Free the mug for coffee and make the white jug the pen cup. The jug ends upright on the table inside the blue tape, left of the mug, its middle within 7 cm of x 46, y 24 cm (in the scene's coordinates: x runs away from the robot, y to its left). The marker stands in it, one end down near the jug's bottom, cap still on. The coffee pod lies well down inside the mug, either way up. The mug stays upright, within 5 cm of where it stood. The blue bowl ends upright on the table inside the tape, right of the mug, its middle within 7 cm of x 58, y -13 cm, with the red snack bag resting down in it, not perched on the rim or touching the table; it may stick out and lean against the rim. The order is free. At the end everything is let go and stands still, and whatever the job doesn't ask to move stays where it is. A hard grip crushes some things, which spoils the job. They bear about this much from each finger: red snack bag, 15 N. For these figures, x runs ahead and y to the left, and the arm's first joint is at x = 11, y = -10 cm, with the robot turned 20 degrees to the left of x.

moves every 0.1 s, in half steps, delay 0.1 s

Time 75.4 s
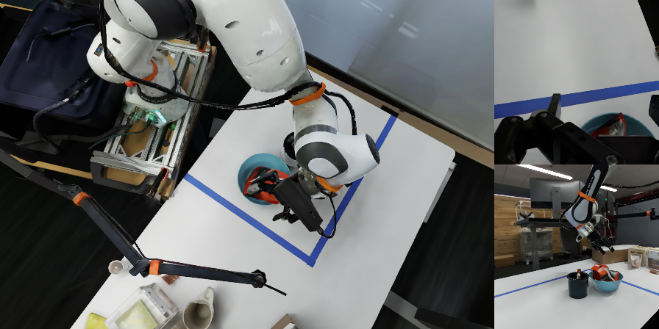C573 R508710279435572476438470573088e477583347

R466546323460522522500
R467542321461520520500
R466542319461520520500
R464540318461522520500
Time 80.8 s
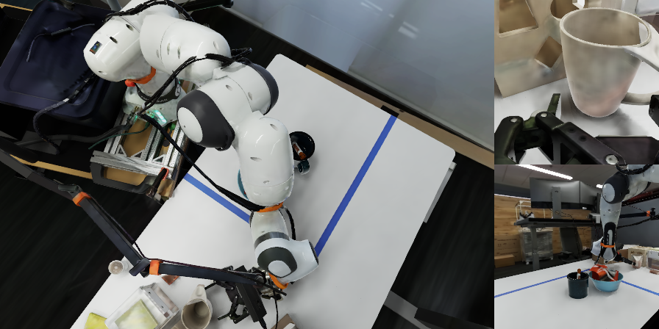C573 R470739215418540458454500589088e491628321

R509462493499512502500
R537452485497520503500
R552448484499526504500
R544464484503518503500
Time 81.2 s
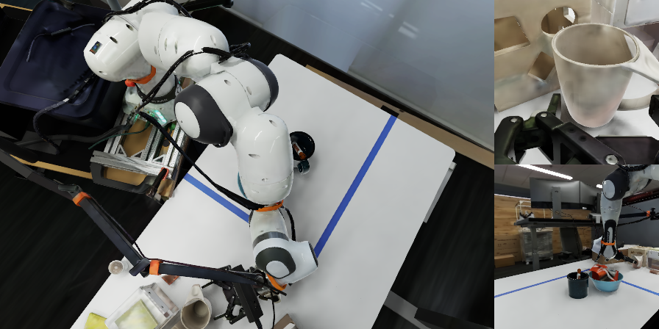C573 R470734216416540462459502591088e490626322

R530486481505510504500
R508504482504506506500
R498514482504504506500
R495516483504502506500
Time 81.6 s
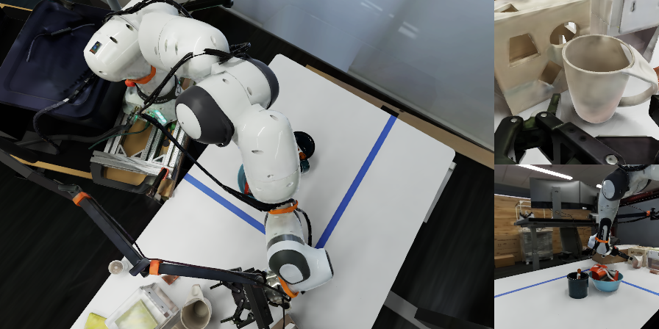C573 R475729216415540467465503594088e491627321

R498512482504502506500
R504506482
R513498481
R521492482
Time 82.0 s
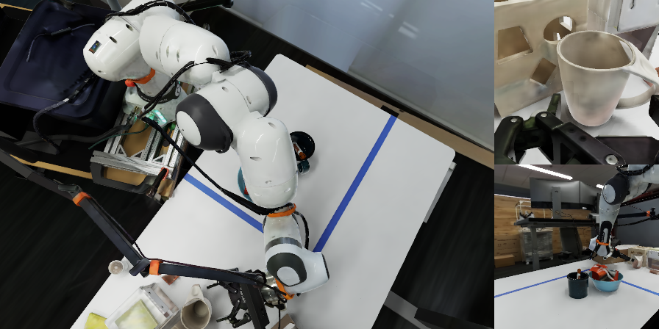C573 R472732216413538469466499594088e490630320

R519488488
R513488494
R504494499
hold
